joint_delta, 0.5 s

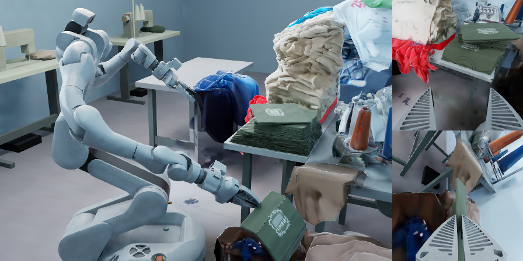R joints -60 -65 -32 -80 -1 4 12, 526 -414 0, 83 19 -53, 56 -32 76, 8. L joints 102 36 -49 -151 -107 74 51, 278 353 181, 76 0 -65, 0 -100 -1, 119. Base. Camera 337 -1857 806, -2 94 -34, 100 2 0

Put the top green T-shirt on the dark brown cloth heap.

R391474508408508457409492 B500500500
